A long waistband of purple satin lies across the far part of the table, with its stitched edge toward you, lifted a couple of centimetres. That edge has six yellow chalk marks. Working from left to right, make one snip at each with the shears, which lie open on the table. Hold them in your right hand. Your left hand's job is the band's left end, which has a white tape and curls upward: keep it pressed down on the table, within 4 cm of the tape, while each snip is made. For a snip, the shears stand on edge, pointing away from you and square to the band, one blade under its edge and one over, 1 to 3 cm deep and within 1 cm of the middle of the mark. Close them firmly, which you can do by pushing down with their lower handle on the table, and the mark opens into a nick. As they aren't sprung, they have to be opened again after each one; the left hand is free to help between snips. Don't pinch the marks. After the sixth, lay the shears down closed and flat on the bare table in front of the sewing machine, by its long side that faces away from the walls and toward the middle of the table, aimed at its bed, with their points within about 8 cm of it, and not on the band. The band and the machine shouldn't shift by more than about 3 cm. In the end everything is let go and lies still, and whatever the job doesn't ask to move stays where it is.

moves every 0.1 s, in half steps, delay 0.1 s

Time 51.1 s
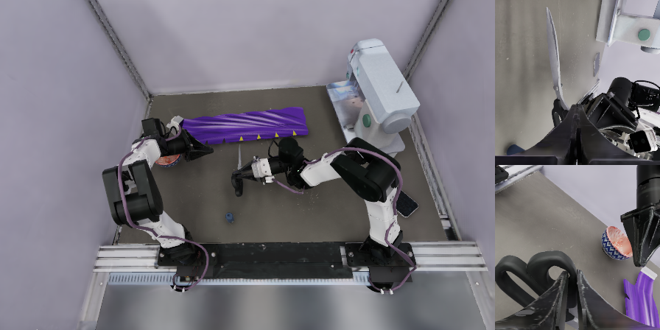C560 R470695347403500474478444580011 L454694372581542541539409518000

R502456514512504513491 L568478397520526490500
R500454515513504515491 L573506399523530506500
R500454515513504515491 L560524422520528511500
R500454515513504515491 L542538446515524514500
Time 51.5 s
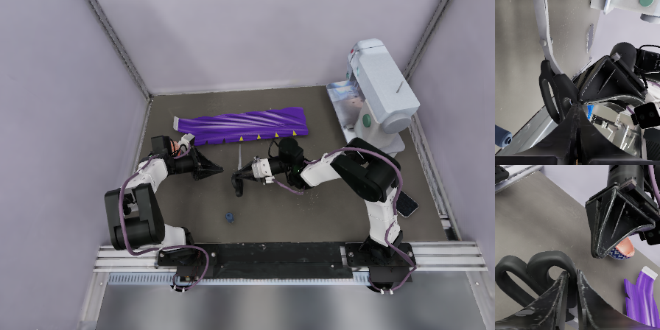C560 R470695347403500474478444580011 L464696353587540531535408519000

R500458513512504513491 L520522482518514511500
R498464509509504510491 L507504504521510508500
R500470506506502507491 L503490516524506503500
R500478506504502505491 L501484518523506501500
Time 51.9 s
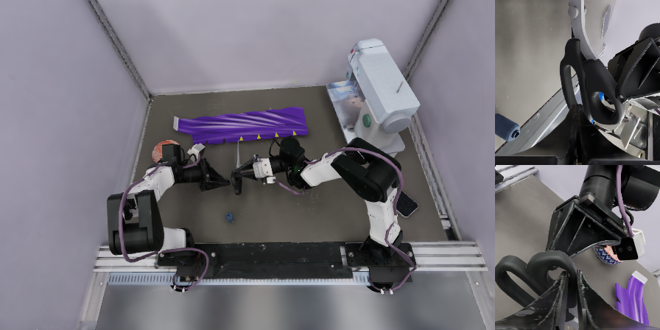C560 R470691348403497474481439577011 L467702346586545524541411519000

R499488504 L503482518523506500500
R497500505 L503482518523506500500
R497502505 L503480516521506500500
R499504504 L504482513516504499500
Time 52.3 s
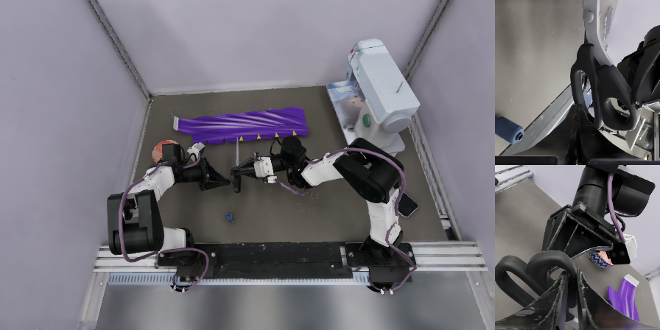C560 R470689348403495474483437576011 L467702347586545525542411515000

R499504502 L503482510512504499500
R499504502 L502482508510502497500
R498504501 L500484506506502498500
R498504501 L501488504
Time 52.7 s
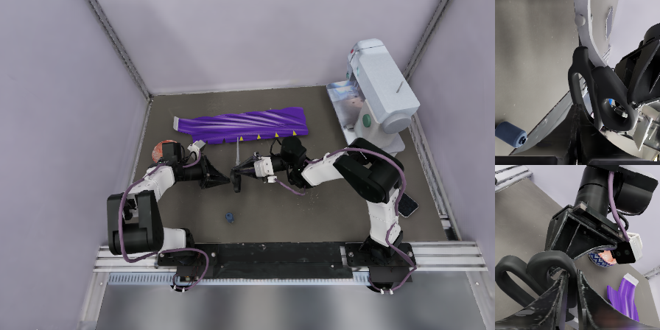C560 R470689348403495475483437576011 L467702348586544526543410510000

R498504501 L502492499
L503496495
R498504501 L502500493
R498504501 L500500494
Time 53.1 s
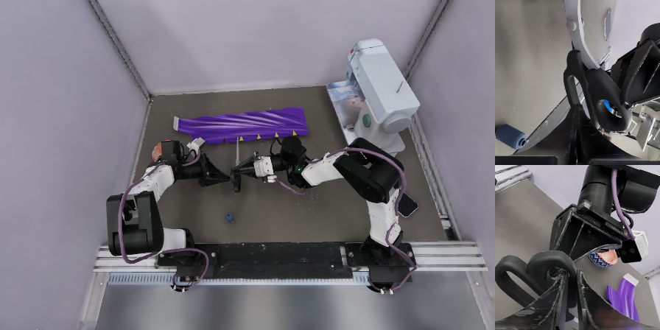C560 R470689348403495475483438576011 L467700349586543527543410507000

R498506501 L500500494
R500506500 L501502496
R500506500
R500508500
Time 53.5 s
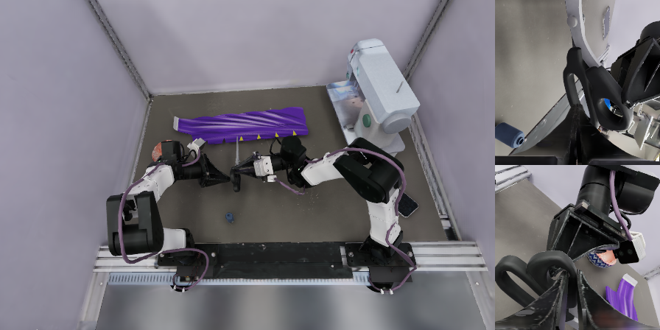C560 R469688348403495475484437576011 L467700349586543526542410508000

R500508500
R500508500
R499508498
R500506500
R500506500
R500506500
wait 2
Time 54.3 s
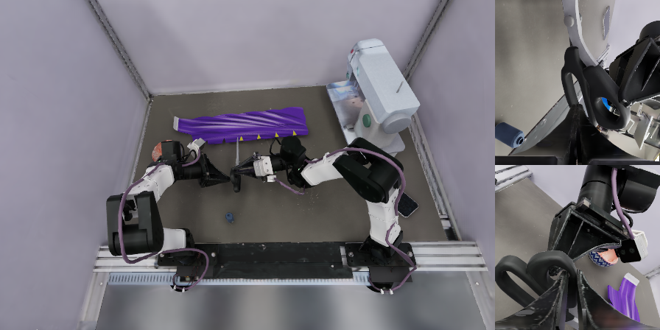C560 R469689348403496475483438577011 L467700349586543526542410508000

hold
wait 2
L516504497
L532506495
L546508493
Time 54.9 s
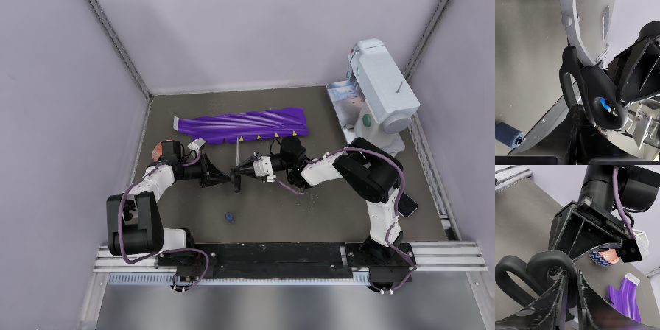C560 R469689348403496475483438577011 L469700348587543525542410509000

L549512496
L533514505502492501500
R497498497 L521516508504494501500
R496498493 L509524516506492500500
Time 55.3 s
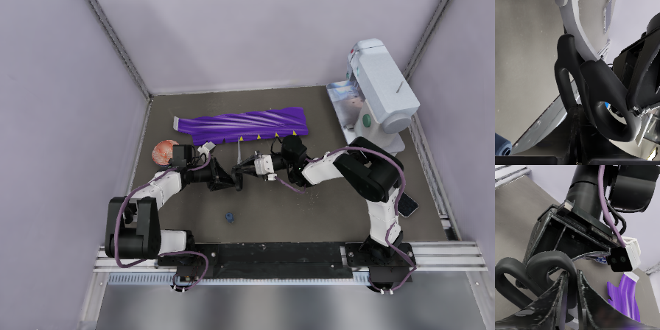C560 R470689350403496476484439577011 L475702345587544522542410510000

R496498493 L506534519509492502500
R496498493 L508548521509494502500
R498498492 L509556522507494504500
R499498496 L506554527507494504500
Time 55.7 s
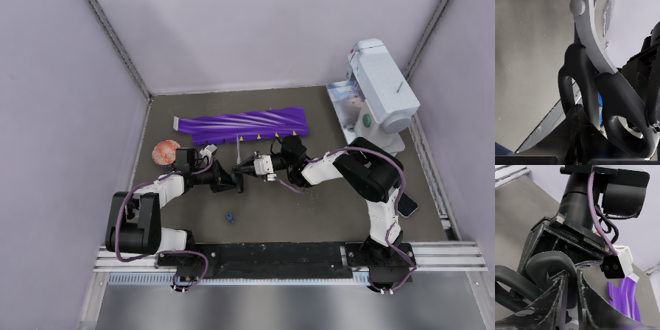C560 R470689349403496476484439577011 L477707346588542523540409511000

L505548530510494505500
L502534527510494505500
L498520521512494507500
L461504509510494507500
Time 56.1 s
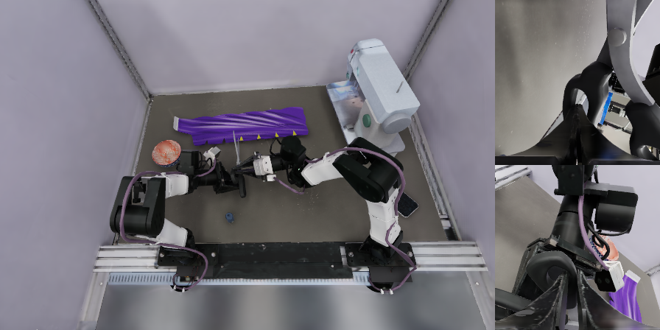C560 R470690349403496476484439577011 L478712347588541522540409511000

L423494500509494508500
L401502519517486522500
L401504538525480536500
L393510561534478559500
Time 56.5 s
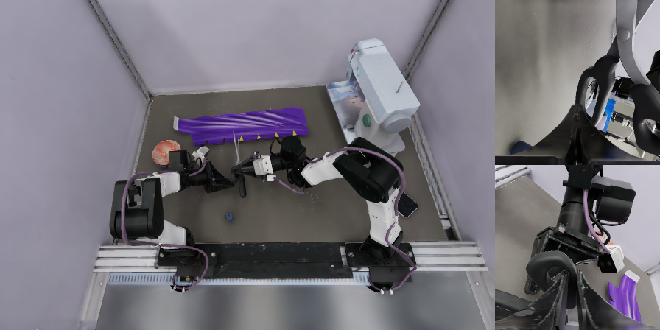C560 R470690349403496476484439577011 L468712351584544530543410511000

L369520586536470581500
R500496500503498503491 L338522614533468599500
R501496502506498507491 L323528623526472611500
R501504504505498509491 L326528618513484617500
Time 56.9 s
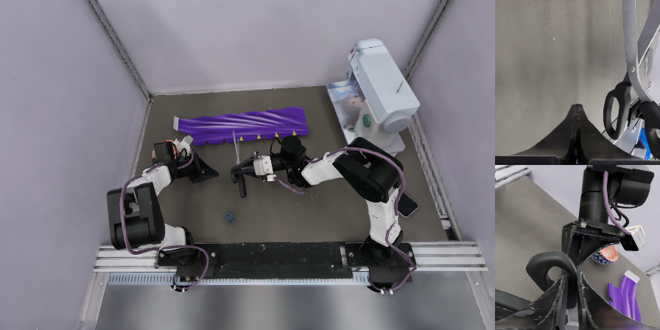C560 R470689349403495476484438577011 L452712364564560548568426502000

R502516508505498509491 L326532609502490620500
R503532512500500506491 L330524602492496623500
R504542513497500503491 L331510600489500624500
R505544515494500502491 L359496610490504607500
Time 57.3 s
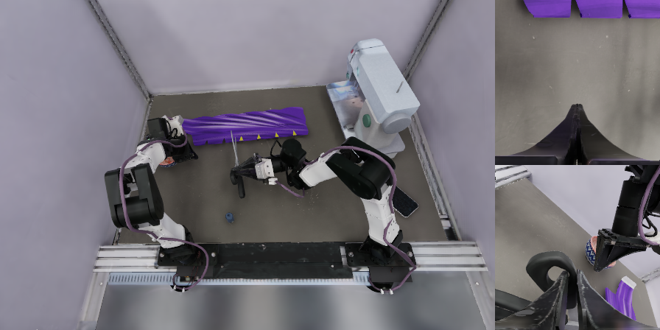C560 R469692349404493473485435574011 L430715383526580554595468502000

R505544517492502500491 L381488618494504592500
R506542519492502500491 L405490630500498565500
R506542519492502500491 L422490640507494544500
R504542520491502496491 L436490652514492521500
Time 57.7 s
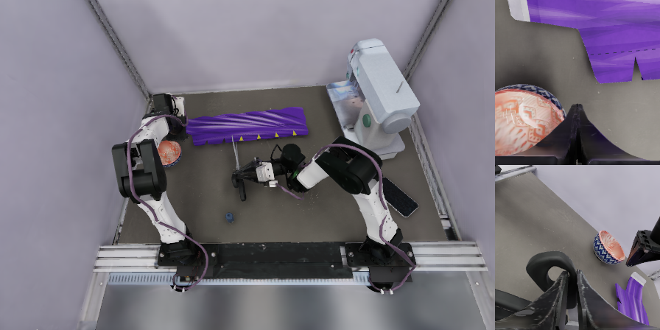C560 R469700350404492473484436575011 L416714404498585553600504498000

R504542520488504495491 L445490660523490506500
R505534515487504491491 L439498655526488497500
R504528513489504491491 L435508648527486492500
R505520511490504493491 L442530607518486491500
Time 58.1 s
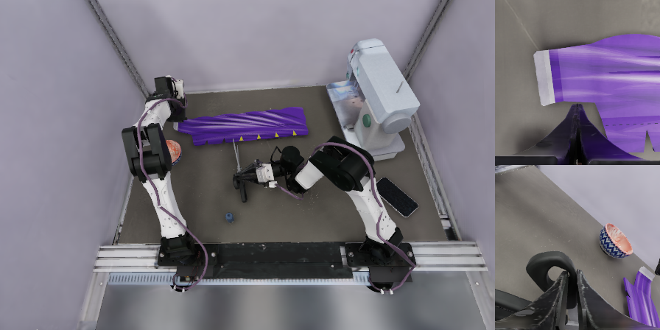C560 R469705351404493473483438577011 L411715429496580560600506498000

R505518511490504493491 L455546567508488493500
R505518511490504493491 L475556522498490494500
R505518511490504493491 L487552504495492497500
R505518511490504493491 L486544489494492500500
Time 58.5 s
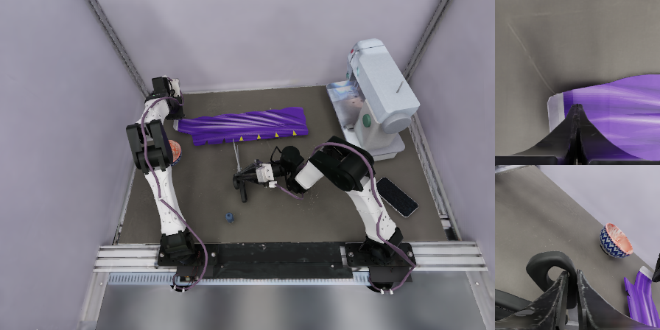C560 R469705351404493473483438577011 L407725437499580560600500502000

R505518511490504493491 L486542479492492500500
R505516509491504492491 L486542473492492500500
R502514508492504494491 L486542473492492500500
R501512504493502496491 L483528484496492501500
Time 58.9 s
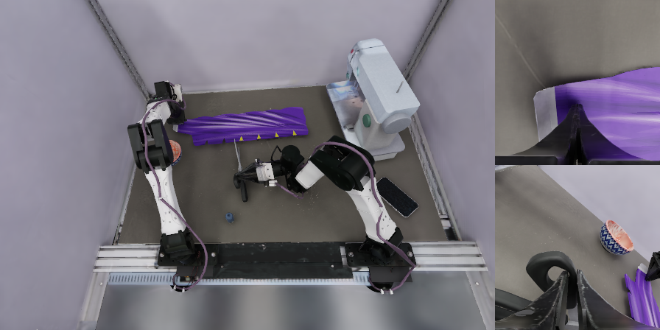C560 R470706352404494474483440578011 L408730434500583556600499502000

R501510502494502495491 L480512495501492504500
R500508500 L480512495501492504500
R500508500 L480512495499492504500
R499504498 L480512495499492504500
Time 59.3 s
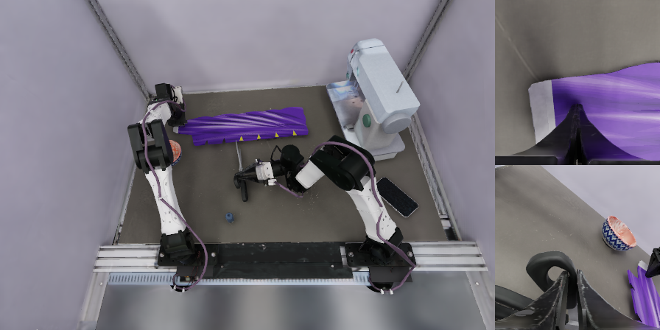C560 R470707353403495475482442579011 L408731433500584555600498502000

L480512495499492504500
L480512495499492504500
L482512495499494504500
L481512493499494504500
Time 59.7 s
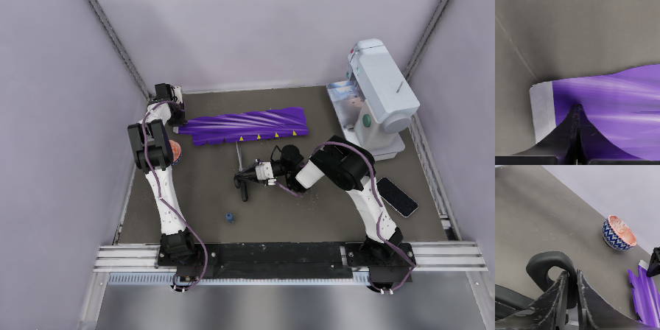C560 R470707353403495475482442580011 L408731433500583556600498503000

L481512493497494505500
L483512492497494505500
L483512492497494505500
L483512492497494505500
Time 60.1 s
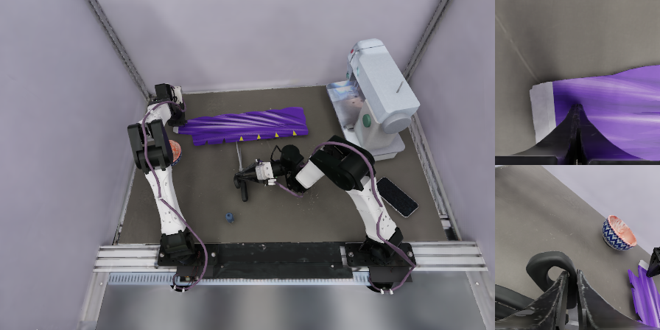C560 R470707353403495475482442580011 L408731433500583556600498503000

R499510523501508498491 L481512493497494505500
R495520547503516495491 L483512492497494505500
R495518545501508496491 L483512492497496505500
R497514540499498496491 L483512492497496505500
R502500527521494506491 L483512491495496506500
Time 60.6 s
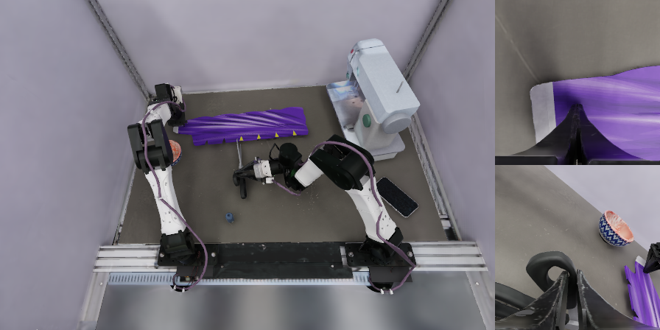C560 R469708356403496477484441579011 L408731433500583556600498503000

R505486515544494514491 L483512491495496506500
R504486499549494517491 L483512491495496506500
R502484493551492516491 L483512491495494504500
R502488493526494511491 L483512491495494504500
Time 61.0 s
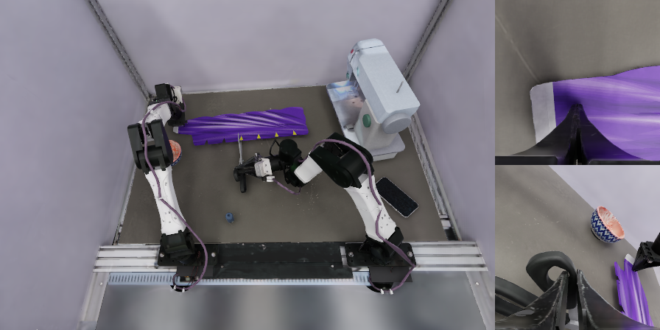C560 R469709360403497477485434573011 L408731433500583556600498503000

R503492495506498505491 L483512492495496506500
R502492493 L483512491495496506500
R502492493 L483512491495496506500
R525594465470496477491 L483512491495494506500
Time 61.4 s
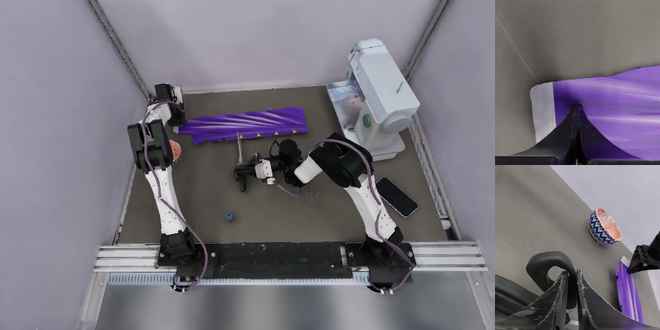C560 R469709360403497477485431571011 L408731433500583556600498503000

R550696437440494451491 L483512491495494506500
R545680441445494454491 L483512491495494506500
R500500500500500500491 L483512491495496506500
R500500500 L483512491495496506500
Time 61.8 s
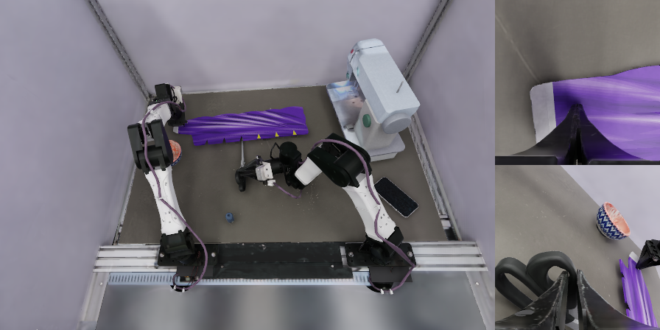C560 R470713359403499477483433572011 L408731433500583556600498503000

R498496499 L483512491495496506500
L485510492497496503500
L485510492497496503500
L485510492497496503500
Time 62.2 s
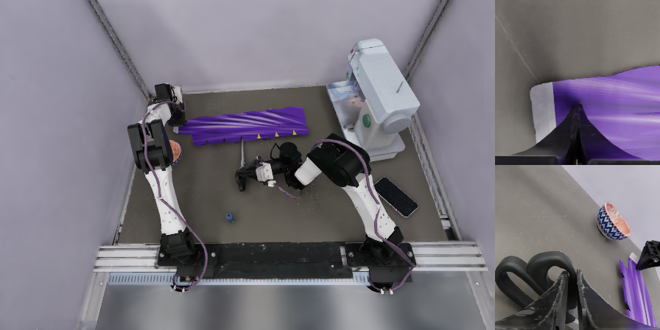C560 R470713359403499476483433572011 L408731433500583556600498503000

L485510492497496503500
L485510492497496503500
R500490494494498502491 L485510492497496503500
R500480485493496504491 L485510492497496503500
R501480475495496504491 L485510492497496503500
R503480466499494504491 L485510492497496503500
R505480444501494504491 L485510492497496503500
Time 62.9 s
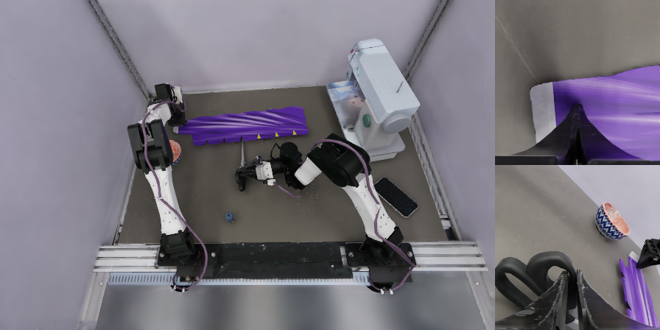C560 R470712359403498477484434574011 L408731433500583556600498503000

R505478426503494503491 L485510492497496503500
R504458422502492501491 L485510492497496503500
R501438427503492503491 L485510492497496503500
R499412446504494505491 L485510492497496503500
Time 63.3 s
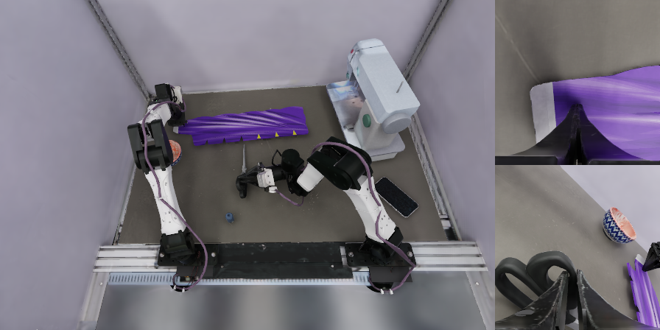C560 R471712351403499477483436575011 L408731433500583556600498503000

R498392463506496507491 L485510492497496503500
R497392476509498510491 L485512492497496503500
R498404478511498509491 L485510492497496503500
R508468479506498492491 L485510492497496503500
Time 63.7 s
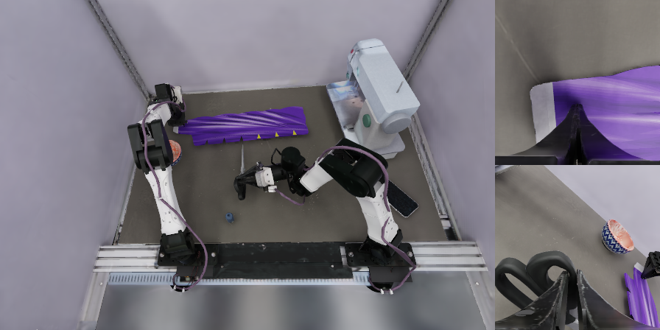C560 R471701347403498477483438576011 L408731433500583556600498503000

R517524478500498473491 L485510492497496503500
R531546478500500458491 L485510492497496503500
R543544477503500453491 L485510492497496503500
R555534475507498452491 L485510492497496503500
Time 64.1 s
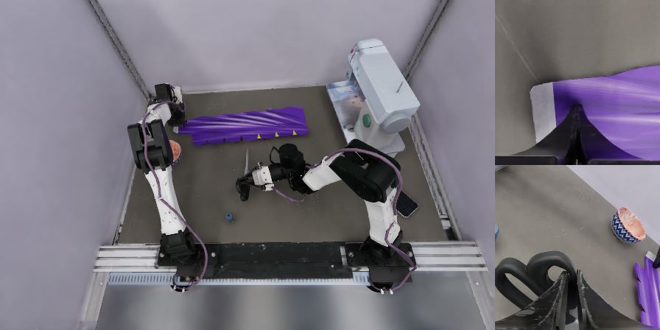C560 R473705346403512479476446581011 L408731433500583557600498503000

R563528473508498450491 L485510492497496503500
R569526473506498450491 L485510492497496503500
R570520477506498450491 L485510492497496503500
R563498488508500456491 L485510492497496503500
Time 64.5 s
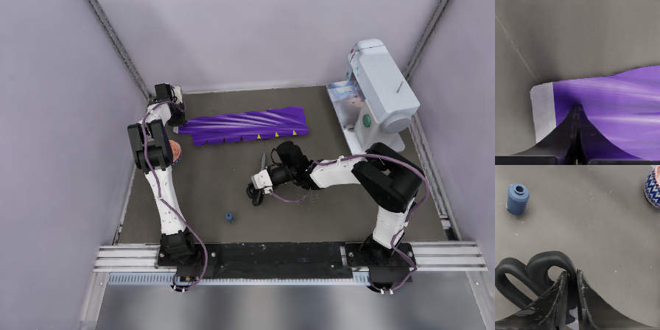C560 R483711344409537482466456583011 L408731433500583557600498503000

R555480494509500460491 L485510492497496503500
R558474498508502458491 L485510492497496503500
R563470500510504455491 L485510492497496503500
R573474501506506448491 L485510492497496503500
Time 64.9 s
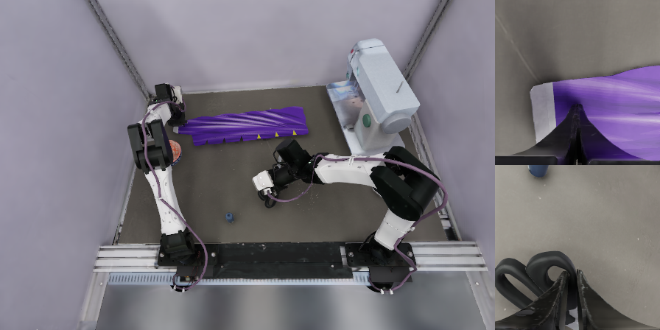C560 R492713343420559486460466585011 L408731433500583557600498503000

R583480499504510443491 L485510492497496503500
R594488495499514434491 L485510492497496503500
R607494494495518424491 L485510492497496503500
R606498492490524422491 L485510492497496503500
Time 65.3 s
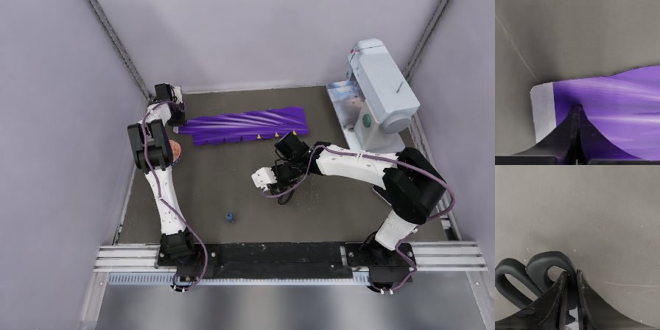C560 R504712345441580493460479589011 L408731433500583557600498503000

R602506493485530419491 L485510492497496503500
R560532505479530437491 L485510492497496503500
R522548517478528454491 L485510492497496503500
R481554527487510491491 L485510492497496503500
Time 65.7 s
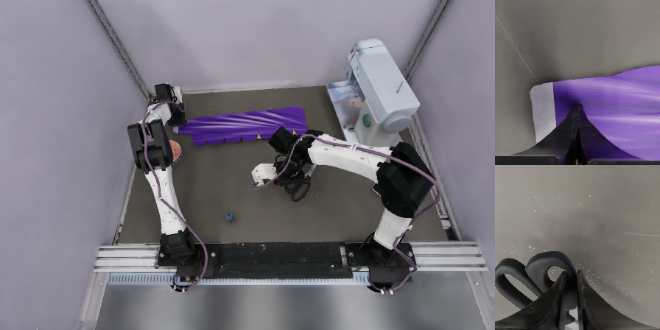C560 R515713348470595495470495595011 L408731433500583557600498503000

R456550536497496520491 L485510492497496503500
R461528524502492527491 L485510492497496503500
R469512513501490525491 L485510492497496503500
R477508499499488517491 L485510492497496503500
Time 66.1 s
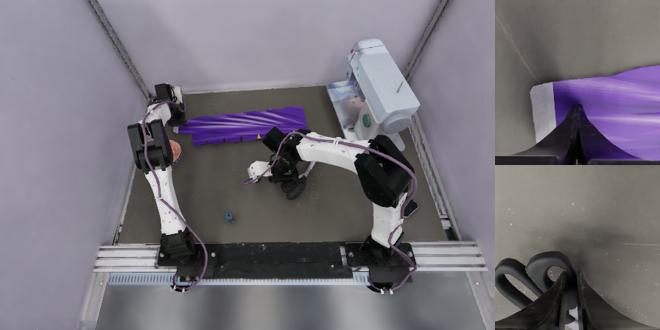C560 R512720353470595496475497597011 L408731433500582557600498503000

R485506490495488512491 L487510491497496503500
R489508484494488508491 L485510492497496503500
R491506484494488508491 L485510492497496503500
R492506486495490506491 L485510492497496503500
